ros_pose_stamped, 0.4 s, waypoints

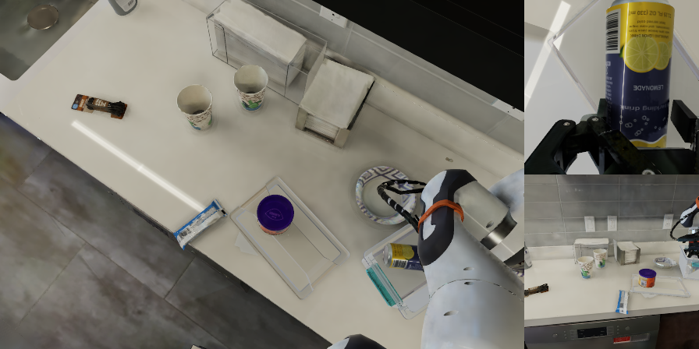R 547 -227 38, -29 12 -95, 94 24 -26, 64. Camera 298 95 959, 31 11 -94, 35 -94 1
pose: {position: {x: 0.5467, y: -0.2270, z: 0.0375}, orientation: {x: -0.615, y: -0.772, z: 0.045, w: 0.151}}
gripper: {position: 0.0645}

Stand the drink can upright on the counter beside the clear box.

pose: {position: {x: 0.5446, y: -0.2275, z: 0.0341}, orientation: {x: -0.611, y: -0.778, z: 0.049, w: 0.137}}
gripper: {position: 0.0652}
